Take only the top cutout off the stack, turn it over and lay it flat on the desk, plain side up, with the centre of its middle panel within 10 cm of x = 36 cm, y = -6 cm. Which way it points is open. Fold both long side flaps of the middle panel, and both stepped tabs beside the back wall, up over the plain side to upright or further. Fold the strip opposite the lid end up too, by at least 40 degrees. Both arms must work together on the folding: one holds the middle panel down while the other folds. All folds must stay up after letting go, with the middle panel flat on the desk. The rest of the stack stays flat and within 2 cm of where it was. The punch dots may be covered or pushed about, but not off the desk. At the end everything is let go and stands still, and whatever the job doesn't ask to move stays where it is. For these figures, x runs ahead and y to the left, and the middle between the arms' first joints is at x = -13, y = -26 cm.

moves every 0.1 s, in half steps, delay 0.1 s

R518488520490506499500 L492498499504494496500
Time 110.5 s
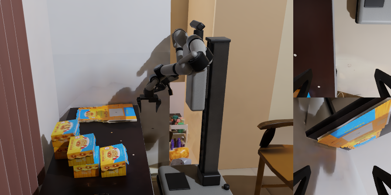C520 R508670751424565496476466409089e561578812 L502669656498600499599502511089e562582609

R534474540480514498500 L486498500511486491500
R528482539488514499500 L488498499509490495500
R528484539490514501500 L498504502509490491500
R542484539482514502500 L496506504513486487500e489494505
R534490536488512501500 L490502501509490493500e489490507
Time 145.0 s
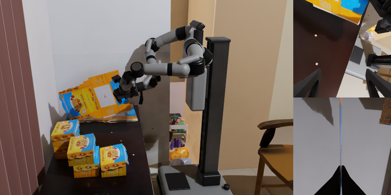C520 R460645681404527498505512401001e509587761 L470643637496577564585468543063e559587606

R519460472532490501499 L490494495495506506500
R525470475532488499499e510436467 L491492493495508506500
R531474471532484499499e512434463 L491488491493508507500
R537484474532478499499 L489486491493508509500
R543496478531476495499 L489482489493508509500
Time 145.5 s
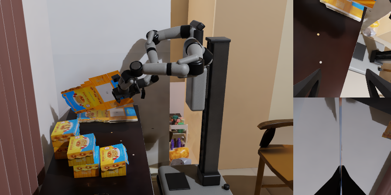C520 R464641682405530506507541409001e511574757 L468642636497579561588473540063e558587607

R550510485529474491499 L493482487493508509500
R552516484525472491499e516454478 L496482485493508509500
R556528486525468491499e517458472 L500482482493508509500
R558530480525466493499 L502480484493508509500
R562540470525466491499 L504480484493508507500
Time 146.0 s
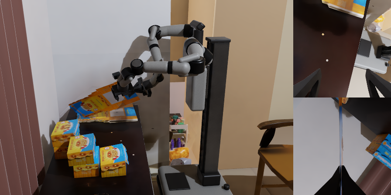C520 R474648685407537501523561424001e514567753 L467639634495581558592481535063e559585607

R560550468523466488499 L507482487493510505500e508476501
R544534469515474492499 L505486490496508504500e506478503
R538536466513478493499e503498454 L507486491496506504500
R540552462517476494499e500508442 L511488487496506504500
R543550460517476494499 L513494489496506500500
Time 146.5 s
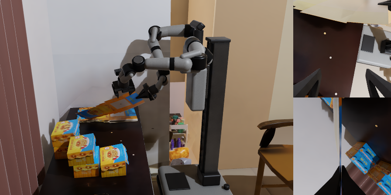C520 R484659683410544494538570440001e513568746 L469635631495583555594486530063e561581607

R541548452513478493499 L513492493498508500500
R540556450513480493499 L515492494498510502500
R541560452515480492499 L517494492496508502500
R542560446513482491499 L517496492496508500500
R538558442509484493499 L519498492498510500500
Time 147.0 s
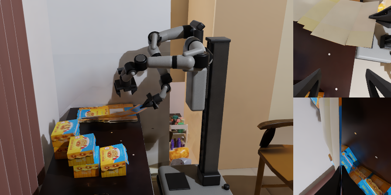C520 R490672676413548492546576453001e513576734 L472633630497584554596488524063e564578606

R541560440509484493499 L519498490498510500500
R533536457507486495499 L513500491498506500500
R531536455505486494499 L499510510498506500500
R530548449505488494499 L491518525498510500500
R535558439507488493499 L488524533498510500500
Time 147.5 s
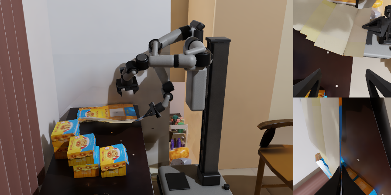C520 R493685669414550492549578461001e513587725 L474632629499585553598489519063e565578606

R535534452503488492499 L493518523498506498500
R528522465505490492499 L489528525498508500500
R517522476509490495499e502532496 L480538532496510500500e469518509
R513524473519490494499e505538490 L475552542498514500500e459528512
R513520471525492493499 L470550539498514504500
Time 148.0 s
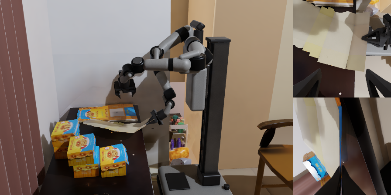C520 R496694663415553495552580469001e516597719 L471640637505586551599487511063e559582607

R509518475527494493500 L464550532499512506500
R515516471525492493500 L469560531499512506500
R517510474515492494500e511534489 L482546520500508504500
R517508474513492493500e509538493 L484546518500508504500
R513510477519494492499 L480558514497508506500
